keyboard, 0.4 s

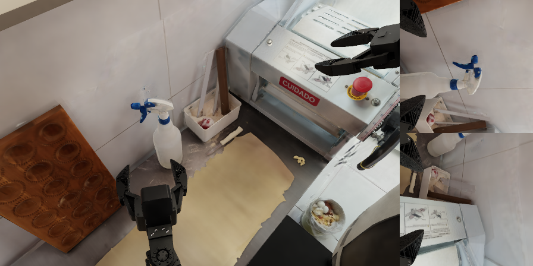R 295 409 491, -64 59 49, 61 0 80, 92. L -111 548 276, -23 25 94, 97 11 20, 92. Camera 804, 1 84 54, 100 -1 0

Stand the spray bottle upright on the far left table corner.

L> d24 f12 w44 i2 q2 l3
